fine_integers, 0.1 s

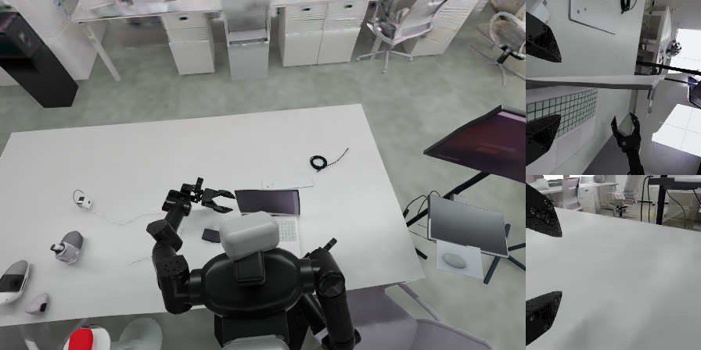R 193 -385 83, 51 -67 -54, -32 43 -84, 69. L 439 88 122, -25 -94 -24, -96 21 19, 67. Camera -107 -37 1415, 48 -3 -88, -9 -100 -2
19275,-38524,8256,-8016,23831,-13019,6933,43929,8755,12206,12937,-13743,7769,6719

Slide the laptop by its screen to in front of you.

19256,-38532,8246,-8034,23821,-13013,6874,44209,9848,12589,13027,-13795,7783,6969
